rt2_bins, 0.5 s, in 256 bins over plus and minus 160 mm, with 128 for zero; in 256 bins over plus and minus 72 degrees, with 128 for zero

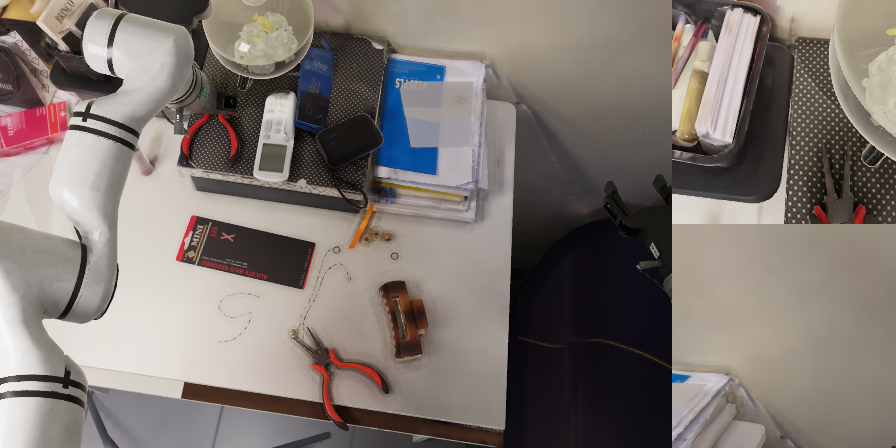R 523 -319 125, 92 26 -29, 27 -96 -1, 62. L 576 260 116, 38 3 -93, 7 -100 0, 32. Camera 121 27 889, 37 5 -93, 13 -99 0

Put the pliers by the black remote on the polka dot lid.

0 128 128 128 128 128 128 0 128 128 129 128 128 128 74
